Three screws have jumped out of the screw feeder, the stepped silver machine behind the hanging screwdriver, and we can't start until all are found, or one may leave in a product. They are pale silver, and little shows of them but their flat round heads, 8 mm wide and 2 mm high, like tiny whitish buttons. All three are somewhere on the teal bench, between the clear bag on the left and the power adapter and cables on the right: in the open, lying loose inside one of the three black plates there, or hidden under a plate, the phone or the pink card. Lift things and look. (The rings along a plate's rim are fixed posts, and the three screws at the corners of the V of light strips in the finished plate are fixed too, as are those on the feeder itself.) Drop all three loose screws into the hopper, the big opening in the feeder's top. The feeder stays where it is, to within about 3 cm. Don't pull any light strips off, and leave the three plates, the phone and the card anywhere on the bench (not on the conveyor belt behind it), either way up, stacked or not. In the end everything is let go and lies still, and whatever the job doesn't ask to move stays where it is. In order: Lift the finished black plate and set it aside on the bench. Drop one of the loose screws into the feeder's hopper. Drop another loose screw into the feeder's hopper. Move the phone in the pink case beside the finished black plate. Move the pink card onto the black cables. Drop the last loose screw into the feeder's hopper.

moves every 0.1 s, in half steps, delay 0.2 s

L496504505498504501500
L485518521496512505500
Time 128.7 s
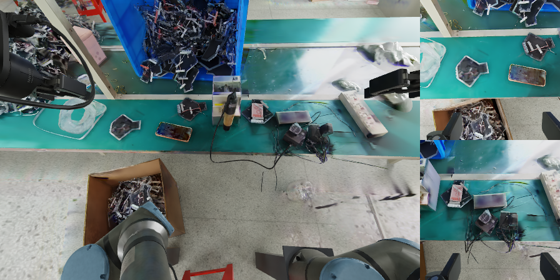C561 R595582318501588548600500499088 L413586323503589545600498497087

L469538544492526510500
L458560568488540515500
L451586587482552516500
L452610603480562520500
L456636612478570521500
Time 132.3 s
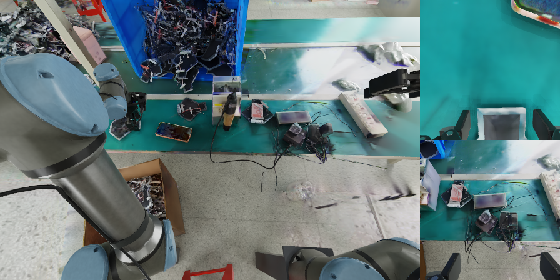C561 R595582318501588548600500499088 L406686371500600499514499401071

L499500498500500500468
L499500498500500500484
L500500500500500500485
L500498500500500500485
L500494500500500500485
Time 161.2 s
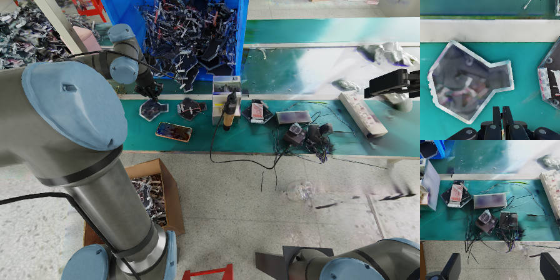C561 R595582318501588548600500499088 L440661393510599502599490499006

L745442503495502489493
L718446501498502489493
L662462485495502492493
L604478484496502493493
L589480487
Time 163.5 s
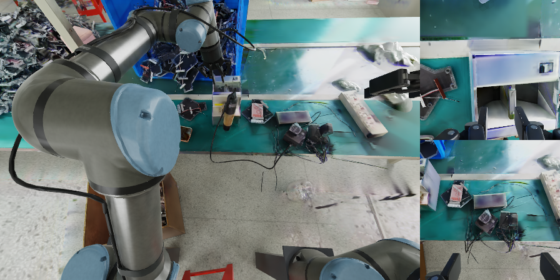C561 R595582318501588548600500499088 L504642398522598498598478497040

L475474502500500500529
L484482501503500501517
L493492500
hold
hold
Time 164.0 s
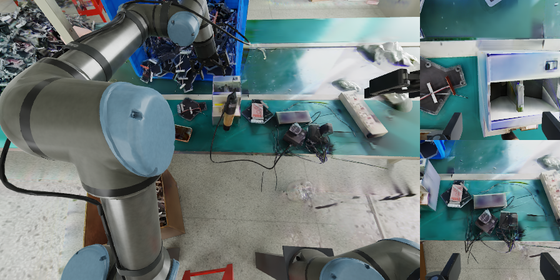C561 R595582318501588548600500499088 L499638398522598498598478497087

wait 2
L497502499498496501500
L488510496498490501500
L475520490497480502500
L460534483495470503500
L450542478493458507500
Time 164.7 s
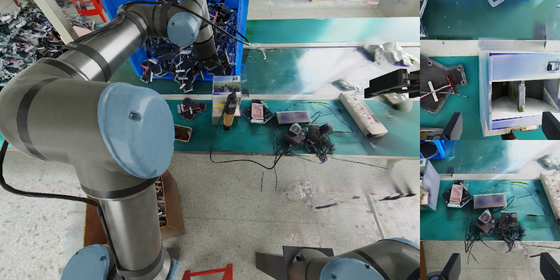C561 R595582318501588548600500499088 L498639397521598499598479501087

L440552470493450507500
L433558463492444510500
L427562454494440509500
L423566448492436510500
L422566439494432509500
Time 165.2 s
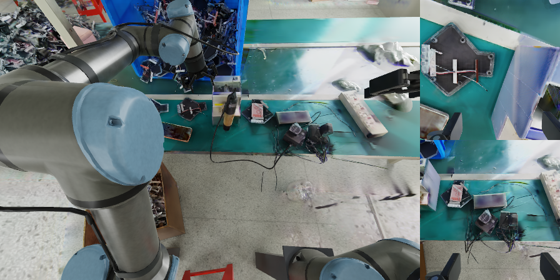C561 R595582318501588548600500499088 L486650391516599500592485536087

L423566433492432510500
L427564428494434509500
L431560428494436509500
L438556426497440509500
L445550431498444508500
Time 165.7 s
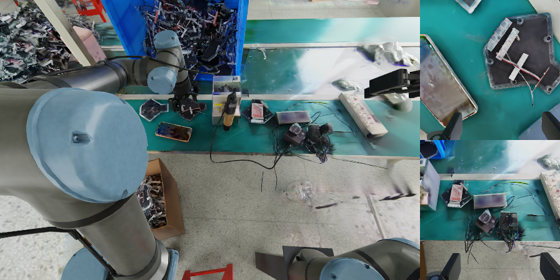C561 R595582318501588548600500499088 L469665376508600501562494578087

L452542438497452507500
L461534447499460506500
L471524459498472504500
L483516473499482503500
L493506490500492500500
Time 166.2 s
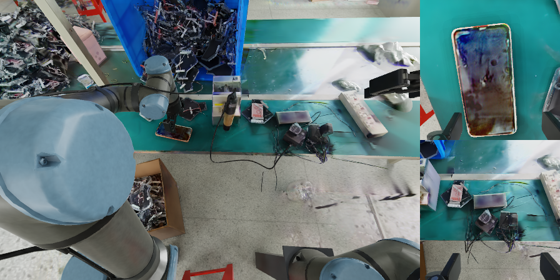C561 R595582318501588548600500499088 L457675362502600501527499596087

hold
hold
hold
hold
L497508499
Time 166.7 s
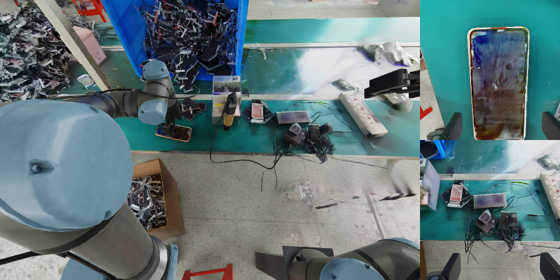C561 R595582318501588548600500499088 L456676360501600501522499598087

L497516499
L497524499498498501500
L499526498
L500528500
L500526500
L502528499
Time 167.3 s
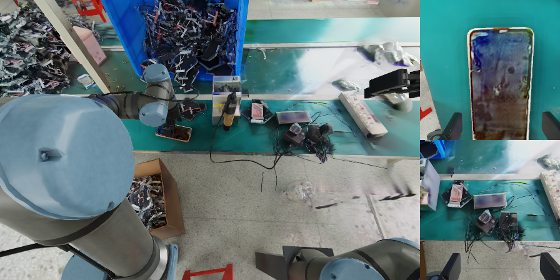C561 R595582318501588548600500499088 L455679360501600501521499598087

L501528497
L502526499
L502522499
L500518500
L499516498
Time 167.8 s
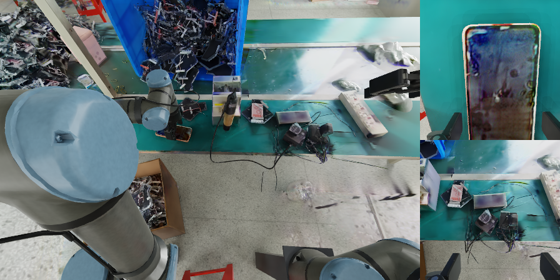C561 R595582318501588548600500499088 L456685360501600501521499598087

L499512498
L499510498
L500506500500500500472
L502504499500500500472
L502502499500500500473
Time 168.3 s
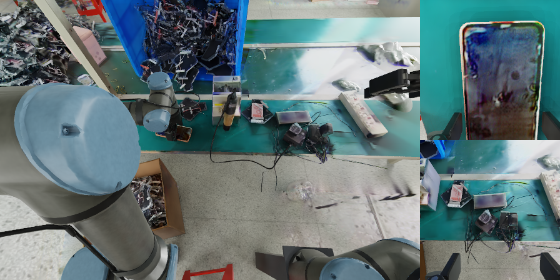C561 R595582318501588548600500499088 L456687360501600501521499598087

L502502499500500500484
L500502500500500500484
L500502500500500500484
L500496500
L500492500
L500482500
L499472503
L499466503
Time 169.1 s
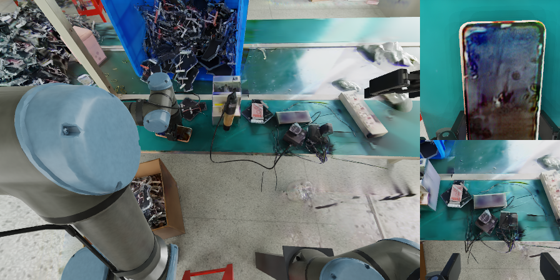C561 R595582318501588548600500499088 L456687359501600500521500598076

L501466502
L501466502
L499466503
L499466503
L499464503
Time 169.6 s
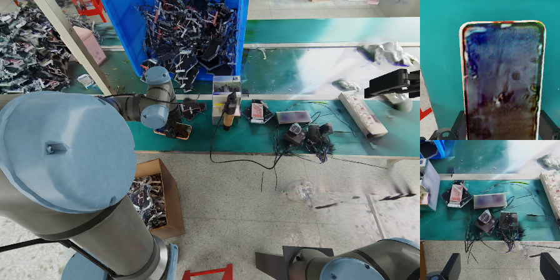C561 R595582318501588548600500499088 L456681359501600500521500598076

L499476503
L499486503
L499496503
hold
hold
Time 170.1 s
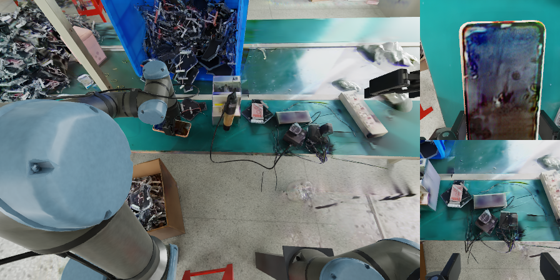C561 R595582318501588548600500499088 L456676359501600500521499598076

hold
L452498503
L350498500
L260500487
L277500476
L383500481
L470500494
hold
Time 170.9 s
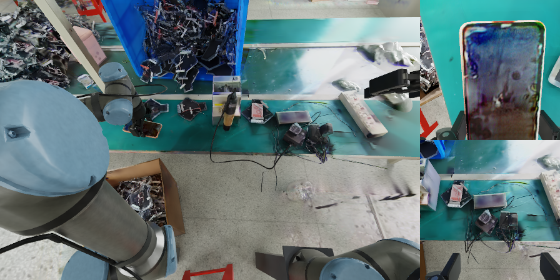C561 R595582318501588548600500499088 L421676357501600501521499598076

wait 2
L500508500
L500516500
L501526497
L501528497
L501526497
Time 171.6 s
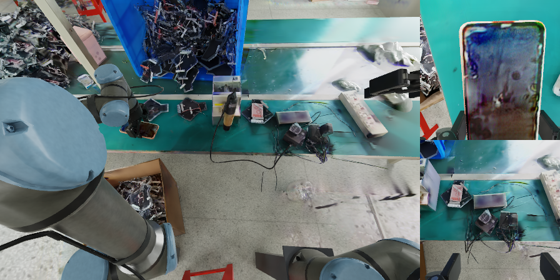C561 R595582318501588548600500499088 L419677357501600501521499598076

L500524500
L501524497
L501524497
L501524497
L500524500
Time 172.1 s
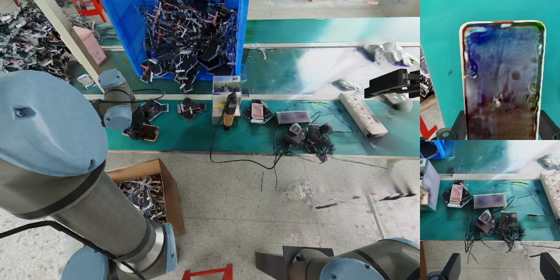C561 R595582318501588548600500499088 L419682357501600501521499598076

L501522497
L501518497
L501514497
L500512500
L501506497500500500514
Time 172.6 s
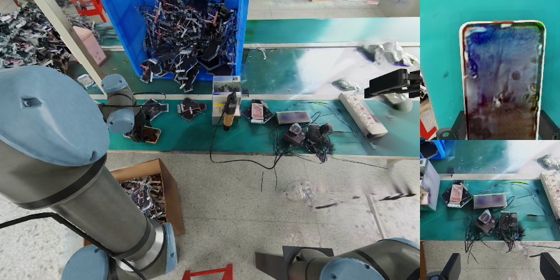C561 R595582318501588548600500499088 L419686357501600501521499598076

L501504497500500500511
L501500497500500500511
L500500500500500500506
L500490500
L500480500
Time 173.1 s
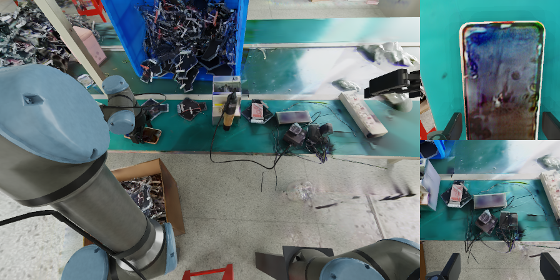C561 R595582318501588548600500499088 L419687357501600501521499598087

L500472500
L500474500
L500474500
L500474500
L500472500500500500460
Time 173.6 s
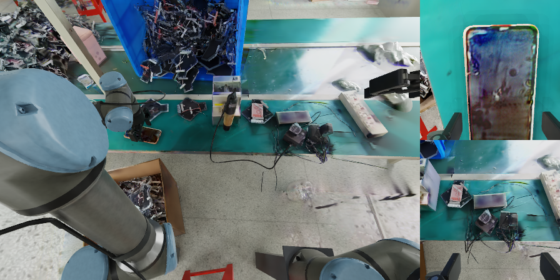C561 R595582318501588548600500499088 L419683357501600501521499598087

L500472500500500500460
L500482500500500500460
L500492500500500500460
L500500500500500500461
L499500498500500500471
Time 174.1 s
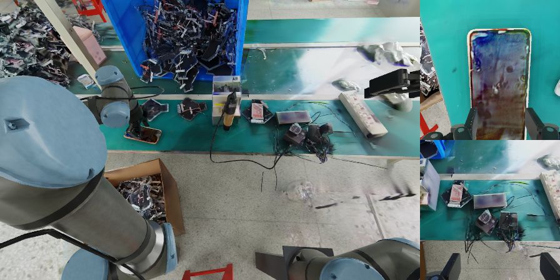C561 R595582318501588548600500499088 L419677357501600501521499598051

L500500500500500500482
hold
hold
hold
L545498504499518498500
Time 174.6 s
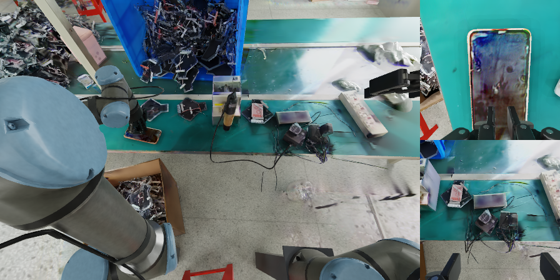C561 R595582318501588548600500499088 L419677357501600501521499598017

L646490508500560500500
L737484501500596500500
L722486489498590501500
L619494489498548501500
L531500496500514500500
hold
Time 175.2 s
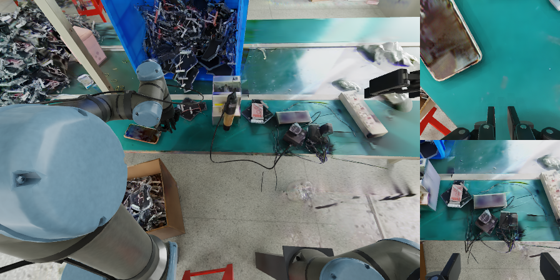C561 R595582318501588548600500499088 L453675357501600500565499576017

hold
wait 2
R497502507
R489510527496500501500
R474524555494502502500
R457538585489502502500
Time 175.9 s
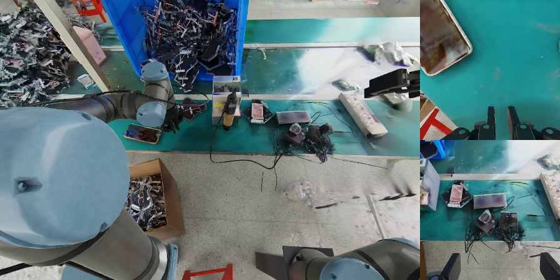C561 R595583319501588548600500499088 L455675357501600501567499574017

R446556607488502503500
R437576627483502504500
R428600638482504502500
R420622645481504503500
R415644644479504501500
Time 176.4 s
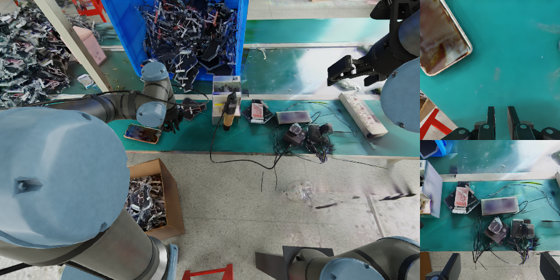C561 R584595341500592539600501497088 L455675357501600501567499574017

R415662637478504503500
R416678624479504501500
R421690609479504501500
R427692590481506500500
R436684570483506499500
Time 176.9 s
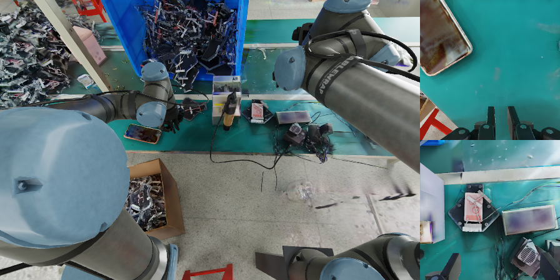C561 R565630371500597523600502494088 L455675357501600501567499574017

R446668552486504500500
R457646537488502500500
R469612525490502499500
R480570513493502500500
R490530507
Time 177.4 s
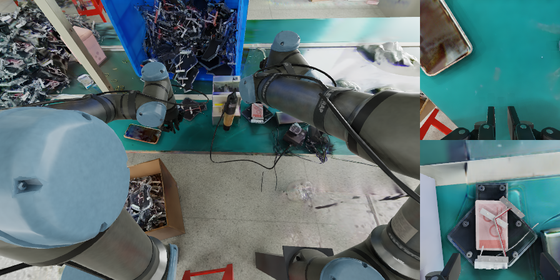C561 R553668385500599511600501490088 L455675357501600501567499574017

R497508502
hold
hold
hold
R502510499500500500478
R501520497500500500478
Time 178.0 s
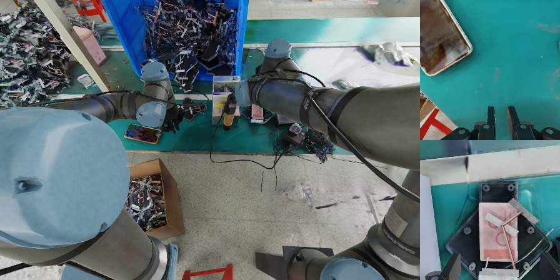C561 R551675386500600509599501489088 L455675357501600501567499574017

R502522496500498500479
R502522496500498500494
R502520496
R501522497
R501514497
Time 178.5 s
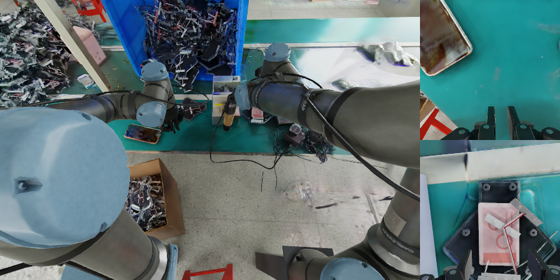C561 R551678386500600509600501490066 L455675357501600501567499574017

R501512497
R501512497
R501516497
R501516497
R501512497
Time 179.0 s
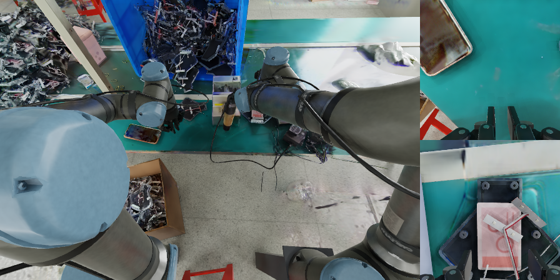C561 R551681386500600509600501490066 L455675357501600501567499574017

R502510499
R501510497
R501512497
R501508497
R502508499
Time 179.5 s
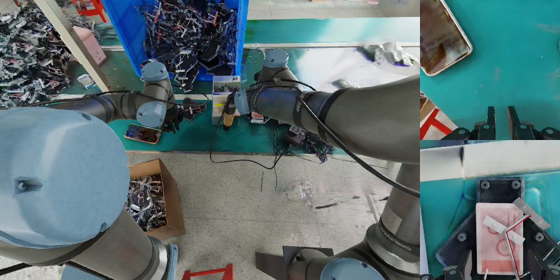C561 R551683386500600509600501490066 L455675357501600501567499574017

R501506497
R501506497
R501504497
R502504499
R501506497
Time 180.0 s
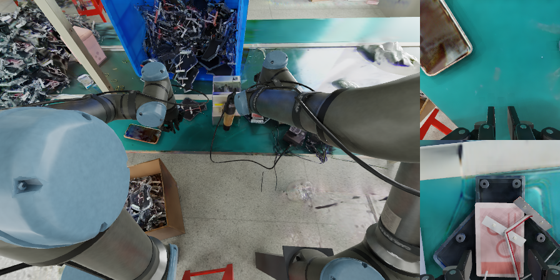C561 R551685386500600509600501490066 L455675357501600501567499574017

R499504498
hold
hold
R500500500500500500481
R500500500500500500481
R500500500500500500482
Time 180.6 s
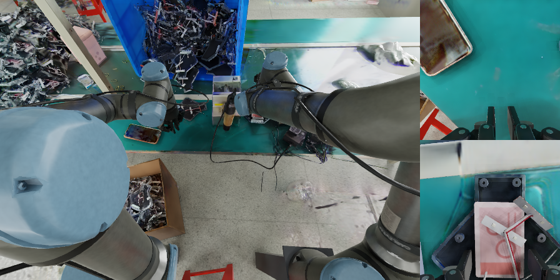C561 R551685386500600509600501490066 L455675357501600501567499574017

R500500500500500500493
R500498500500500500493
R500498500500500500493
R500496500
R500492500
R500490500
R499486503
R499490503
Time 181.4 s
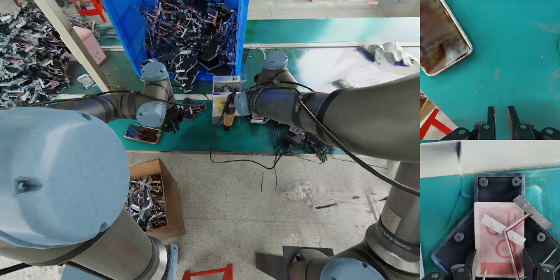C561 R552685385500600509600501490054 L455675357501600501567499574017

R499492503
R500496500
R500496500
hold
hold
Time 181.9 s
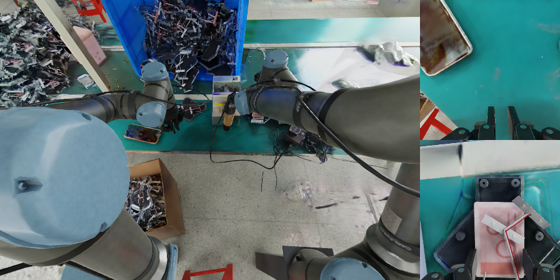C561 R551684386500600509600501490054 L455675357501600501567499574017

hold
R509500503500498500490
R519500507500494500490
R527500511500490500490
R527502511500490500490
R525504512500488500490
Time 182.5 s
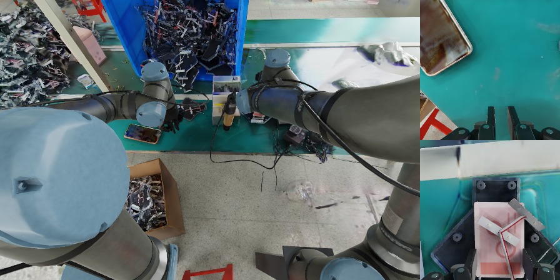C561 R553683386500600509600501493054 L455675357501600501567499574017

R525502512500488500490
R523502516500480500490
R521502517500476500490
R512502518500468500490
R508502519500464500490
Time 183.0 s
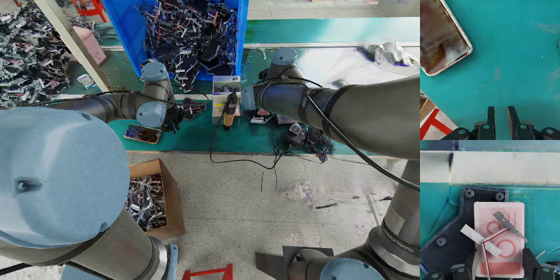C561 R559683389499600509600501504054 L455675357501600501567499574017

R499502520498460501490
R494502520498460504490
R488500518495464508490
R486500519497468509490
R483500518495474510490
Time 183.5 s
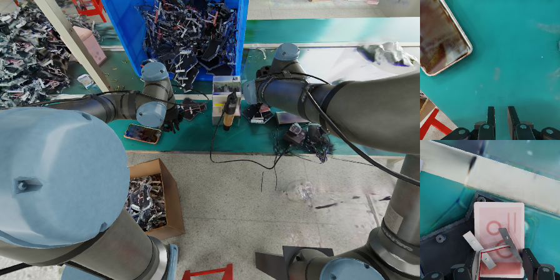C561 R559683394494600508594503533054 L455675357501600501567499574017

R483500518495480508490
R483500518495488508490
R483500521495494508490
R484502523496500505490
R485502524498504504490
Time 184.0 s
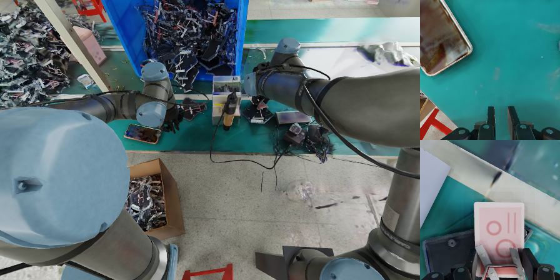C561 R555682398486599503587510548054 L455675357501600501567499574017

R489504524498510501490
R488502525498510501490
R493502526499512498490
R493502526500510500490
R495496522499508503490
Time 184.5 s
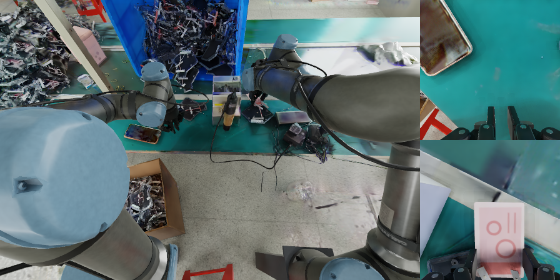C561 R552682403484599502589513544054 L455675357501600501567499574017

R495490515497502507490
R503480508495500508490
R507474503495500508490
R507480500496500505490
R507476500497500507490
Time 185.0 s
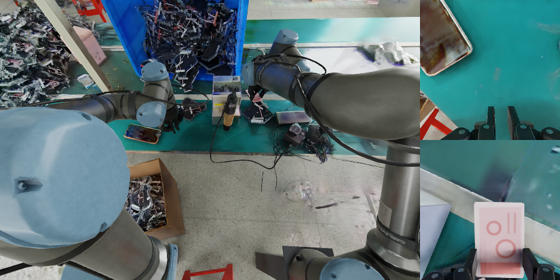C561 R551680407481598501590517540054 L455675357501600501567499574017

R508474497497500507490
R508476497497500507490
R508478497499500506490
R511476498497500507490
R508482497
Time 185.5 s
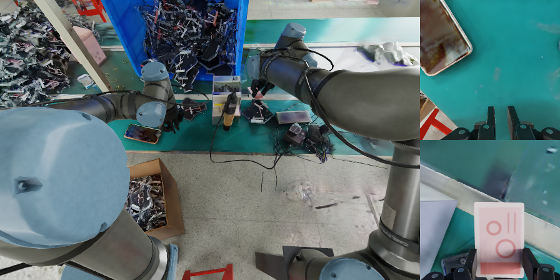C561 R552675406476597499589522540054 L455675357501600501567499574017

R504490499
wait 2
R498500494
R494500473502502496490
R487502439503504491490
R482502409503504486490
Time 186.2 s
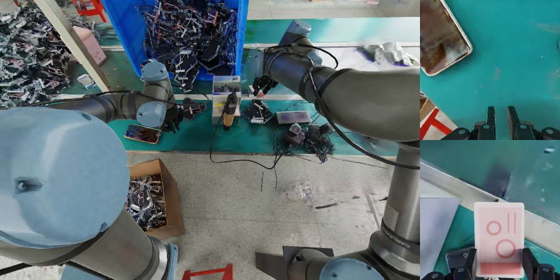C561 R553672405474597498589525539054 L455675357501600501567499574017

R482506385504506483490
R489508366505506482490
R499512355505508482490
R508514354506508484490
R514516364507508486490
